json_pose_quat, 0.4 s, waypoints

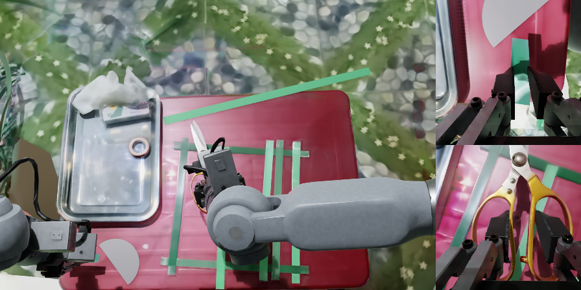R 384 -17 65, 46 12 -88, 27 -96 1, 27. L 241 238 45, 1 -18 -98, -100 2 -1, 17. Camera 96 -20 1033, 35 -1 -94, -2 -100 0
{"right": {"position": [0.384, -0.017, 0.065], "rotation": [0.030, -0.960, -0.134, -0.244], "gripper": 0.027}, "left": {"position": [0.241, 0.238, 0.045], "rotation": [0.060, 0.697, -0.711, 0.067], "gripper": 0.017}}

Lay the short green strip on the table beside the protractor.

{"right": {"position": [0.389, 0.036, 0.064], "rotation": [0.043, -0.954, -0.167, -0.244], "gripper": 0.000}, "left": {"position": [0.228, 0.238, 0.020], "rotation": [0.061, 0.747, -0.659, 0.067], "gripper": 0.013}}
